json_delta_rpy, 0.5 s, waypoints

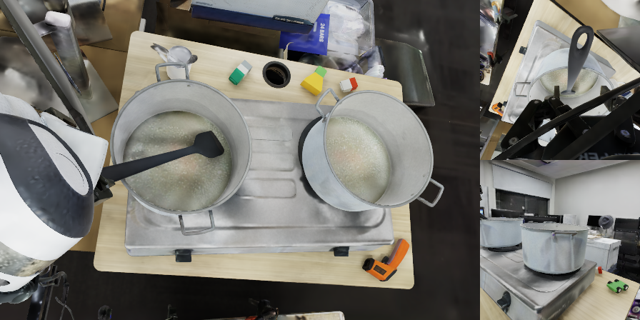R 446 281 404, 12 -28 -95, 89 46 -2, 65. Camera 306 200 983, 24 -24 -94, -5 -97 23

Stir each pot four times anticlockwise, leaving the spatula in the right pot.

{"arm": {"position": {"x": -0.7, "y": 1.4, "z": -67.3}, "rotation": {"roll": 0.7, "pitch": -0.7, "yaw": 0.1}, "grip": 0.75}}
